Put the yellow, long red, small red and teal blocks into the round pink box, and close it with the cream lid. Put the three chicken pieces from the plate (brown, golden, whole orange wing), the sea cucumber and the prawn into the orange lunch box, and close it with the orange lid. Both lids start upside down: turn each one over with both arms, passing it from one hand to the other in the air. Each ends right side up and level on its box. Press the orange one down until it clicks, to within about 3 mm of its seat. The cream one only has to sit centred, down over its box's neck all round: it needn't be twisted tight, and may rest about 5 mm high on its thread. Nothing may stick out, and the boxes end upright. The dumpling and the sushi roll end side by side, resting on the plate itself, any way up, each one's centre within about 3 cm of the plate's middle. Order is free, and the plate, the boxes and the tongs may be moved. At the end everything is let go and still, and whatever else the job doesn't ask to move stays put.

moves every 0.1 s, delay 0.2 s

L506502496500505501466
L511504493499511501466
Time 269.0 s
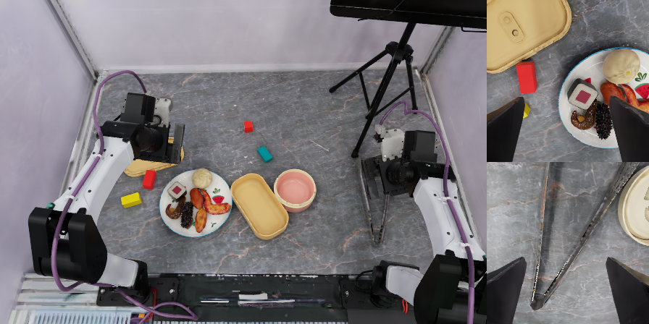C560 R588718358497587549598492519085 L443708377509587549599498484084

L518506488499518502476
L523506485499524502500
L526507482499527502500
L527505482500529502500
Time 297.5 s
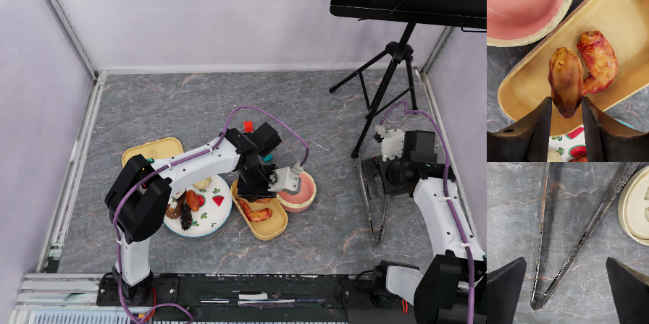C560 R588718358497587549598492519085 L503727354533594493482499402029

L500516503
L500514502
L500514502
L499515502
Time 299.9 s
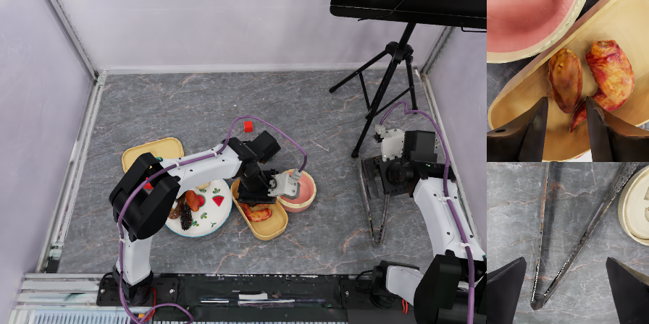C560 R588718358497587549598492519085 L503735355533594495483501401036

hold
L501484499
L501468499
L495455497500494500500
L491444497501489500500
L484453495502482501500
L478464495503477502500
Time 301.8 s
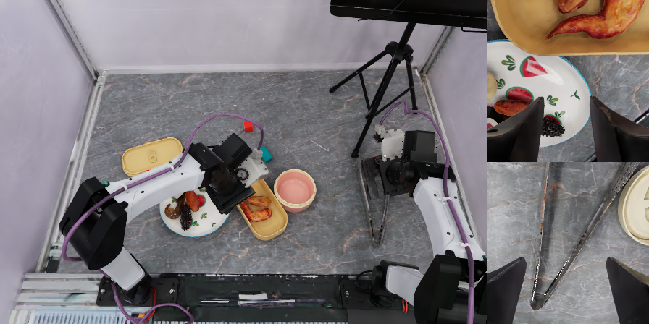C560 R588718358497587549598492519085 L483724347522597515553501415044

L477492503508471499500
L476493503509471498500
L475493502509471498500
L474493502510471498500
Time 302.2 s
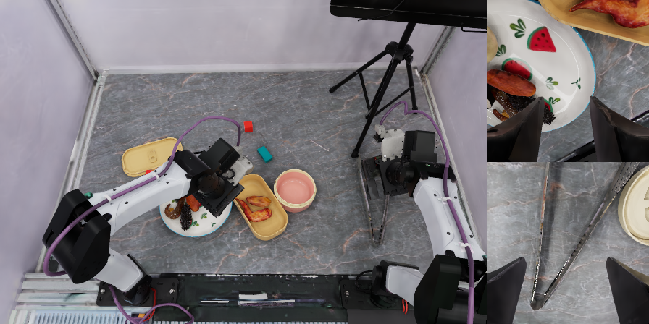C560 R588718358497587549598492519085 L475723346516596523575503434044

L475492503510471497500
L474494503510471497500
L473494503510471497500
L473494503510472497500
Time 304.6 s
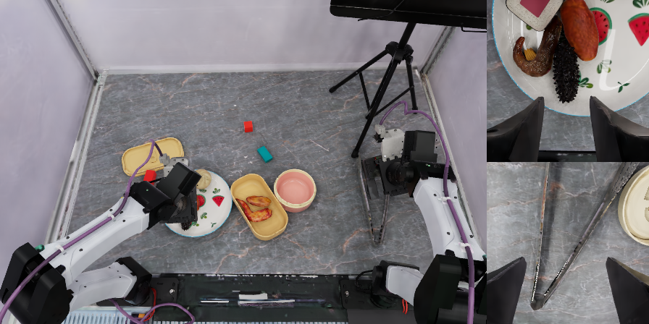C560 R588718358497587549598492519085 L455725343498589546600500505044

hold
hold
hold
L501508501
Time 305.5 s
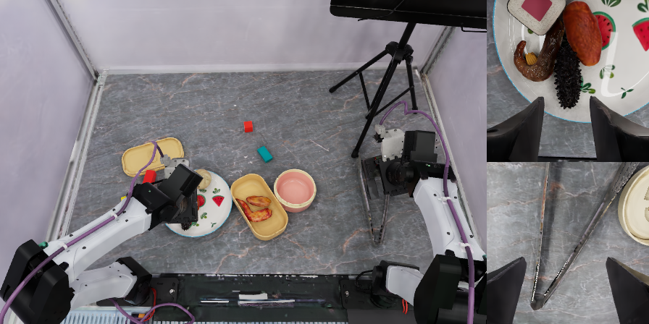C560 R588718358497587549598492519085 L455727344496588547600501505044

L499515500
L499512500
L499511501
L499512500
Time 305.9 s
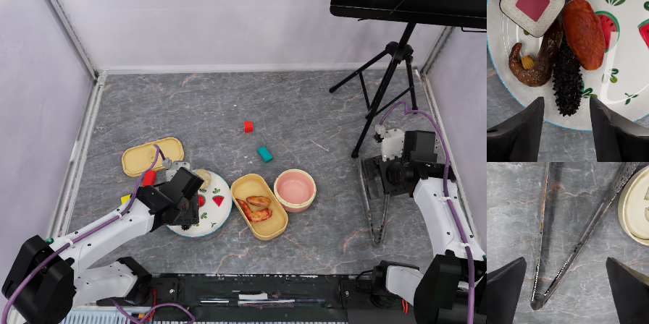C560 R588718358497587549598492519085 L455731344496588547600501505044

L499513500
L499511499
L499508499
L499505499
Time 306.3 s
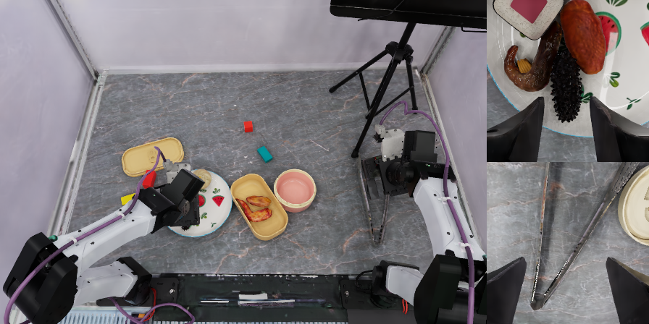C560 R588718358497587549598492519085 L455734344497588547600501505044

L498504499
L497505498
L497505498
L498504498
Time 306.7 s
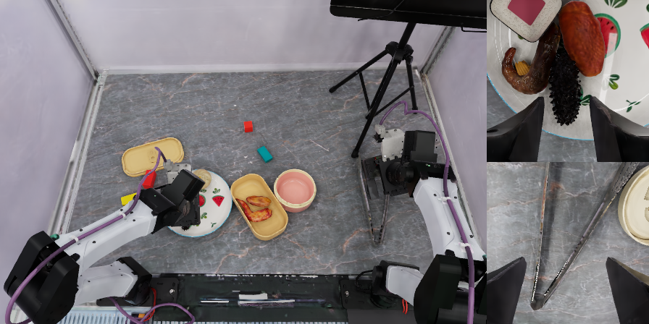C560 R588718358497587549598492519085 L456734345497588547600501505044

L499502498
hold
hold
hold
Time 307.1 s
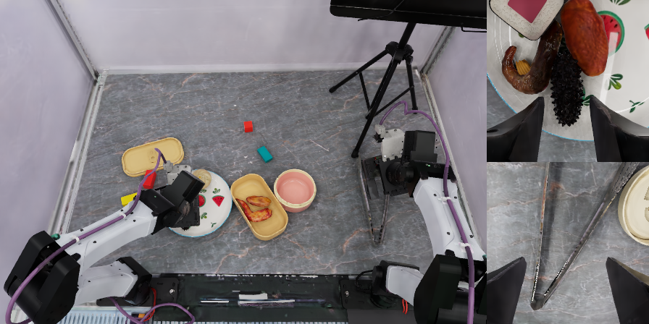C560 R588718358497587549598492519085 L455735344496588547600501505044

hold
hold
L501500500500500499460
L501500500500500499460
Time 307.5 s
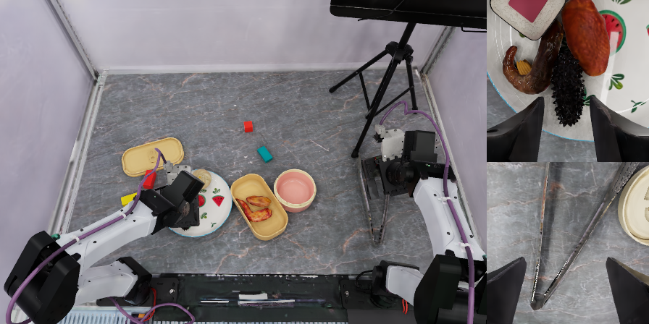C560 R588718358497587549598492519085 L455735344496588547600501505044

L501500500500500499468
L500500500500500500474
L500500500500500500474
L500500500500500500474
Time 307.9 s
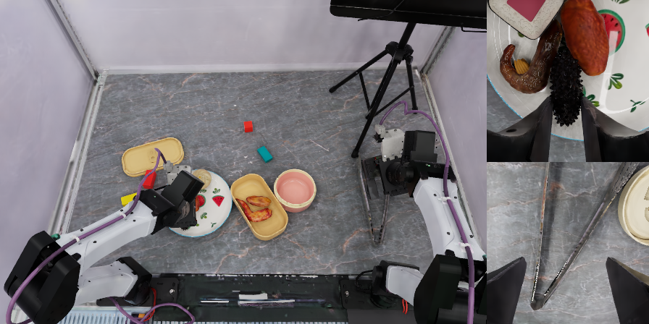C560 R588718358497587549598492519085 L455735344497589546600501505027

L501485499
L501470499500501500490
L515458497499507499490
L530448498499512498490
L542460496498517498490
L546476491495519499490
L535491490494516501490
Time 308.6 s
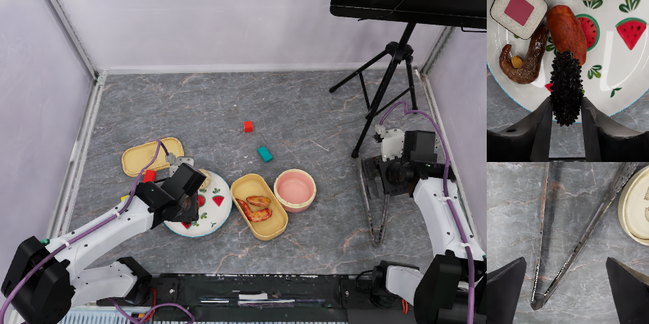C560 R588718358497587549598492519085 L461724345502588548600498499027

L536494491494516501490
L541489494496517499490
L540487496498516498490
L543487496498517497490
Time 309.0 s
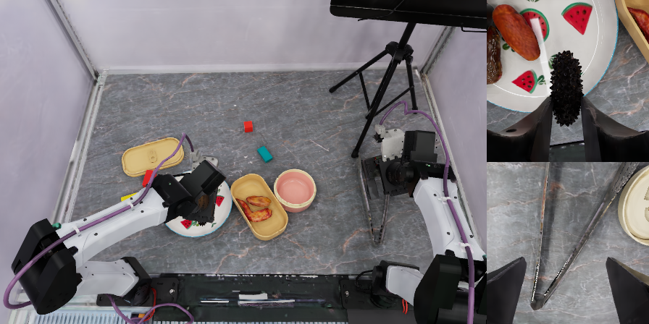C560 R588718358497587549598492519085 L472722342509591541598498482027

L545487496498518497490
L543487498498517496490
L547487498498518496490
L548487497498519496490
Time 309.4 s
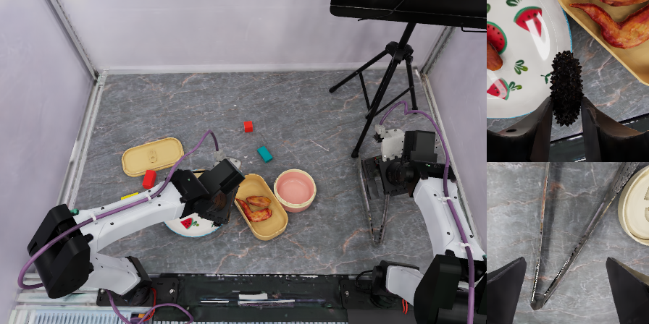C560 R588718358497587549598492519085 L485721340517592535593496464027

L545486498499517495490
L546487496499517495490
L541487496499516496490
L541487497499515496490
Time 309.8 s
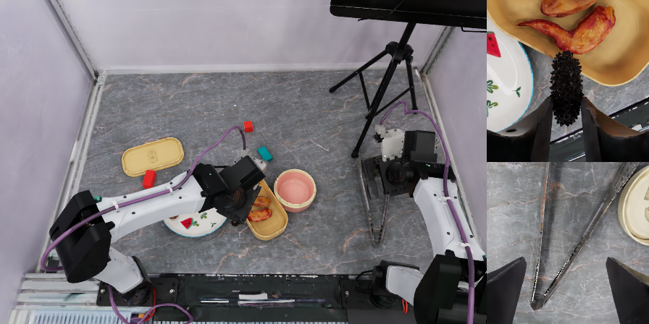C560 R588718358497587549598492519085 L495720339524593529587493451027

L535488497499513496490
L528492496499512497490
L524495496499511497490
L523496497499510497490
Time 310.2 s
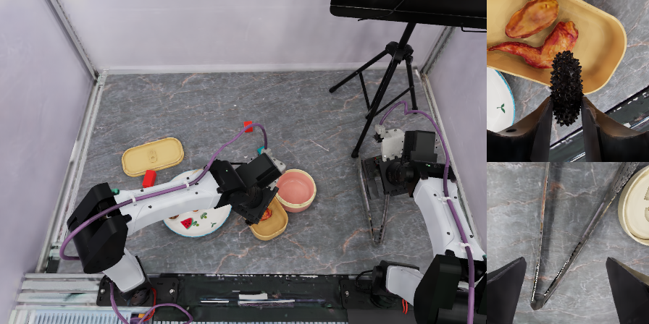C560 R588718358497587549598492519085 L504719338529593525580491441027

L521496497499509497490
L521494499500509496490
L522493499500508495490
L523493499501508495490
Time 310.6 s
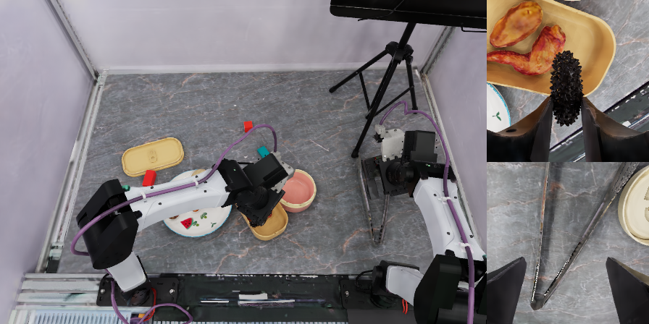C560 R588718358497587549598492519085 L507721337530593520576490435027

L522493499501508495490
L520493499501506496490
L517491500501504496490
L515490500501503496490
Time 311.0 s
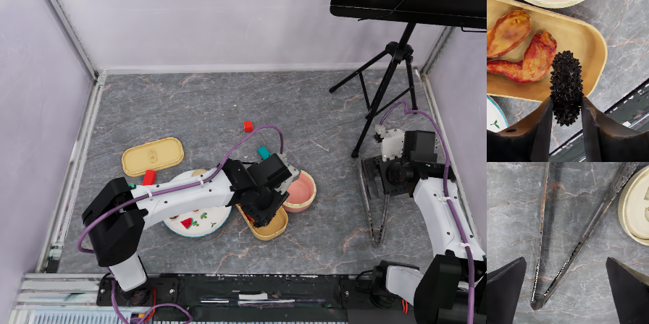C560 R588718358497587549598492519085 L510722337532593517572489431027

L514490500501503496490
L513490500501502496490
L513490500501502496490
L511492500501502497490
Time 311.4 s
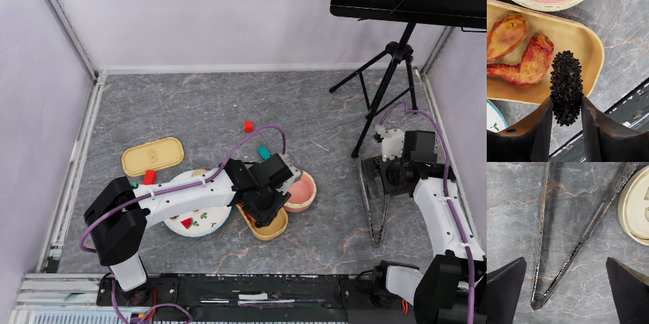C560 R588718358497587549598492519085 L510722337532593517571488430027

L507496500
L503499500
hold
hold
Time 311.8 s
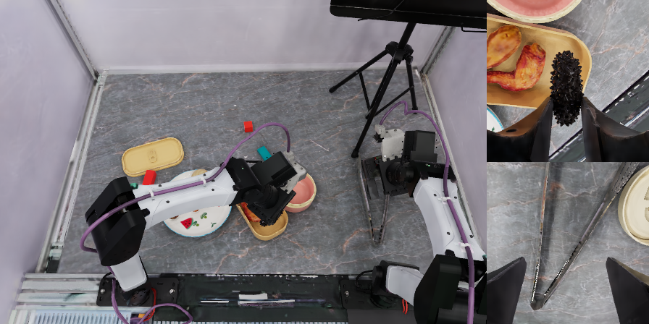C560 R588718358497587549598492519085 L514719337536592517569487429027

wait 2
L499511500
L500521499
L499521499
L496528498
L495528497
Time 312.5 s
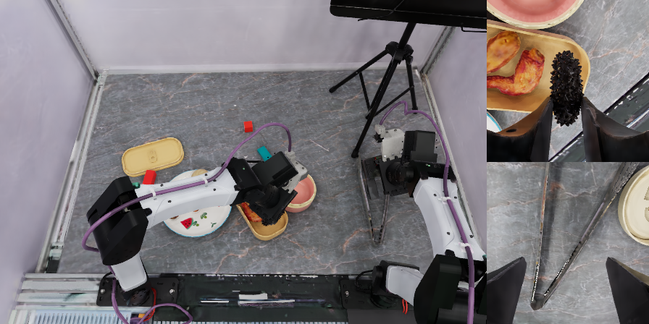C560 R588718358497587549598492519085 L515720337537591518569486429027

L496527498
L496526498
L496522498
L495520498
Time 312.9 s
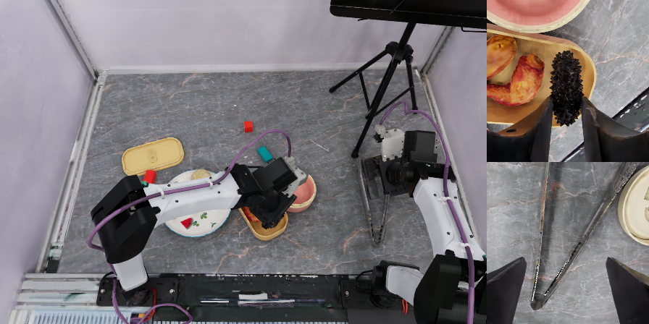C560 R588718358497587549598492519085 L515726337536592517569486429027

L494519497
L494519497
L494519497
L494518497
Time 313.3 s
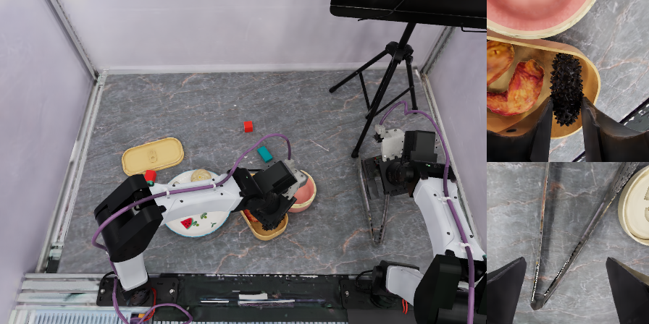C560 R588718358497587549598492519085 L515730338537591518569486429027

L493515497
L493512497
L493510497
L493510497
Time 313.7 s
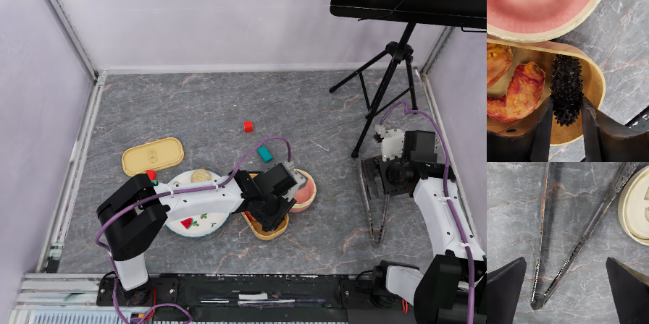C560 R588718358497587549598492519085 L515732338537591518569486429027

L493510497
L493510497
L494508497
L496505498
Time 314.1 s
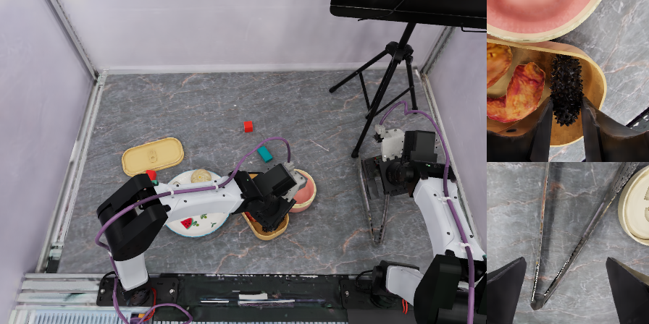C560 R588718358497587549598492519085 L515733337536591517569486429027

L498502499
L498501500
hold
hold
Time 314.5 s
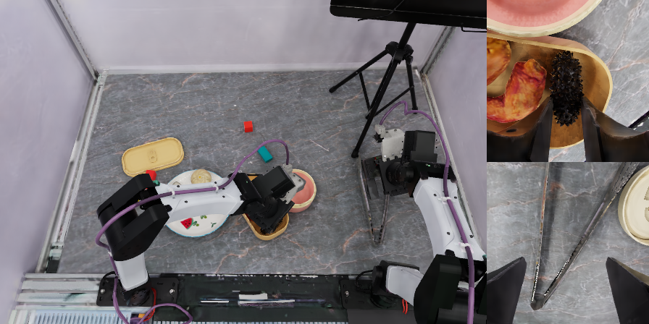C560 R588718358497587549598492519085 L514734337536592517569487429027

hold
L499500500500499500514
L499500500500499500509
L499500500500499500509
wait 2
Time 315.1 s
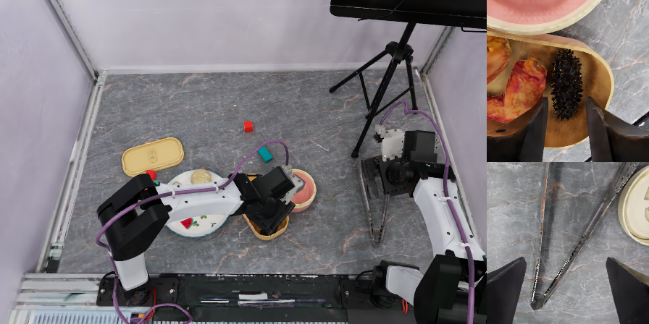C560 R588718358497587549598492519085 L514735337535592517569487429036

hold
L500482500
L500465500
L491448504500494500500
L484432510501488499500
L471443513501481500500
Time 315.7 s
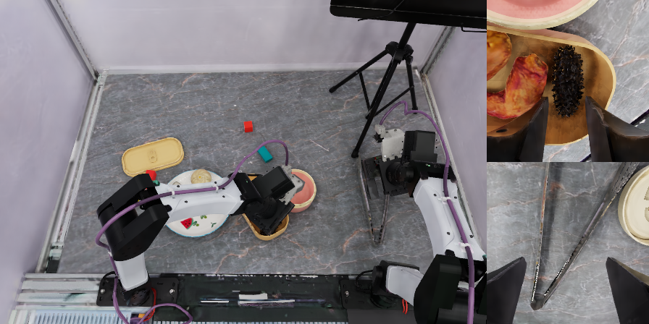C560 R588718358497587549598492519085 L513733336534593516569487429036

L459462515501475502500
L450485516500472505513
L447498514499471507513
L446503513498470507509
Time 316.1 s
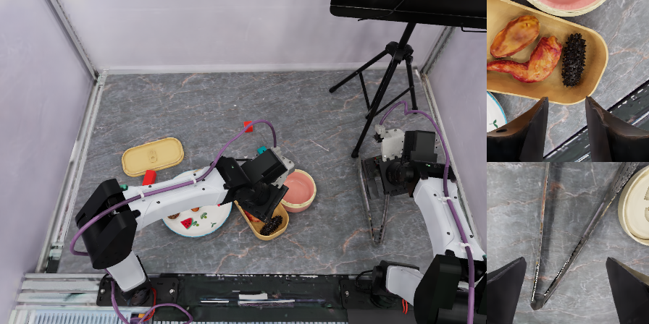C560 R588718358497587549598492519085 L507718341533591523580486442039

L449501514499470506500
L450499514500470505500
L451499514501470505500
L450499513501470505500
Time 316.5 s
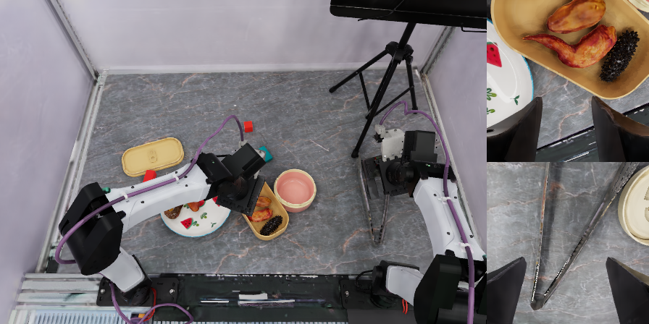C560 R588718358497587549598492519085 L494720345522594527592489463048

L450500513501470505500
L449500513501470506500
L450500513501471506500
L463498508501478505500
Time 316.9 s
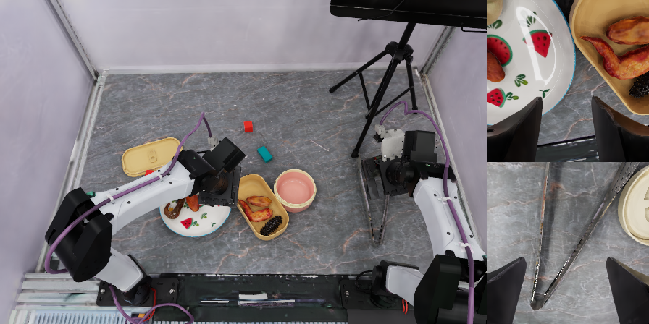C560 R588718358497587549598492519085 L481722350511594532599492490048

L465498506500480505500
L468498505500482505500
L467498505500483505500
L471498503500485505500
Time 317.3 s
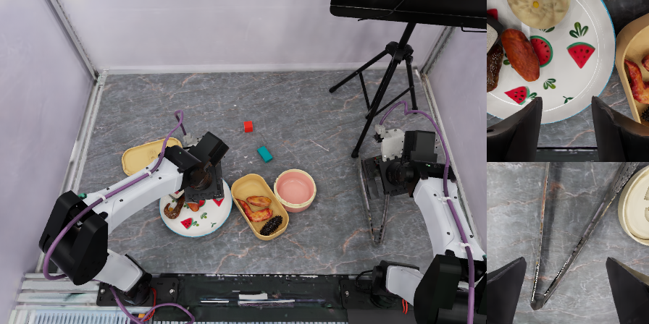C560 R588718358497587549598492519085 L471723354501594533599495512048

L476500501501487504500
L480502499501489504500
L481504499501489504500
L483502502501489504500
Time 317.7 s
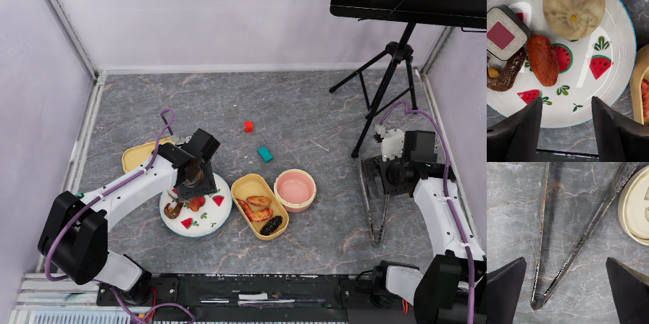C560 R588718358497587549598492519085 L465724355495595531597497525048

L484501504502489503500
L485502504502490503500
L485504504501490504500
L487503503501492504500
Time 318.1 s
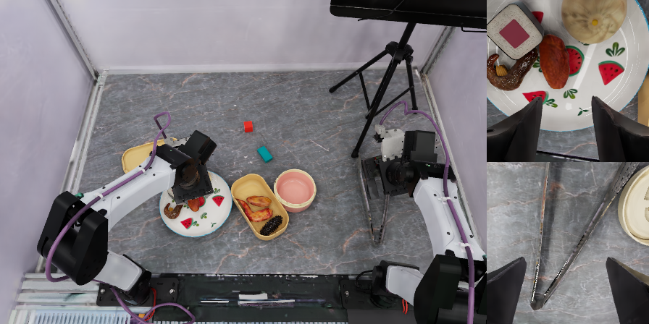C560 R588718358497587549598492519085 L462725355492595531595498532048

L490501504502494503500
L491501503501496503500
L492501502501496503500
L492500502501497503500
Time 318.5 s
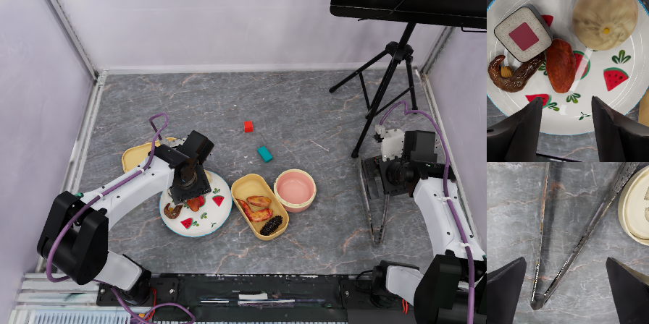C560 R588718358497587549598492519085 L461726356490595531593498536048

L492500501501497503500
L493500501501498503500
L495500500500498503500
L497500499
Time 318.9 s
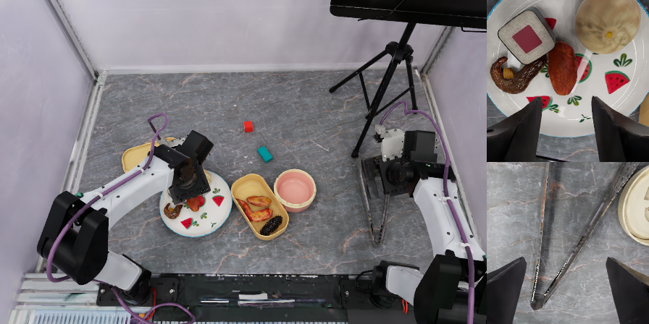C560 R588718358497587549598492519085 L460726357488594531593499538048

L498500499
L499500498
L500500498
hold
